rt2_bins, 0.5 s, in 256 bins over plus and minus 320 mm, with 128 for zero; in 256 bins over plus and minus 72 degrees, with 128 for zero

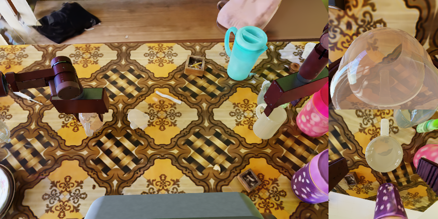R 427 -374 173, 0 0 -100, 34 -94 0, 92. L 464 257 65, 1 0 -100, -2 -100 0, 72. Camera 23 8 898, 49 -2 -87, -3 -100 0

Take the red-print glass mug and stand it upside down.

0 128 128 128 128 128 128 0 128 128 124 128 128 128 73
